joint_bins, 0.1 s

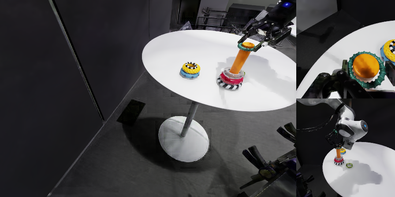R joints -22 19 2 -114 47 106 48, 551 -12 185, 0 76 -65, 100 -2 -3, 64. Camera 272 544 403, 63 -30 -72, -43 -90 0

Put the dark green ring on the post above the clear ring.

128 132 128 128 129 130 125 68
